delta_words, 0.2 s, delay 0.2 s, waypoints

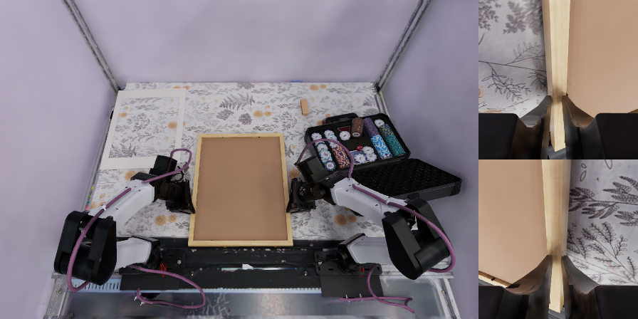R 152 927 348, -37 91 20, 93 38 0, 13. L -186 927 348, 38 91 18, 93 -38 -1, 12. Camera 954, -2 86 50, 100 2 0

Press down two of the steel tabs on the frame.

R left 28 up 10 away 4 tipright 1 close 1 L right 24 up 6 away 4 tipleft 1 close 1
